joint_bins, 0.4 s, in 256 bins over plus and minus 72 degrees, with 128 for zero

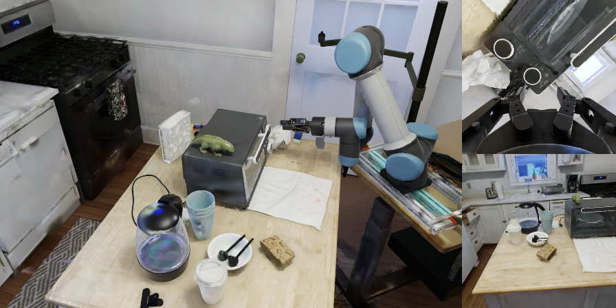R joints -238 -54 151 -268 -72 222, 416 -274 192, 76 -64 -13, 53 48 70, 58. Camera 1084 805 951, -31 -75 -58, -92 38 0

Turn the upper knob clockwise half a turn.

128 128 128 128 128 128 175
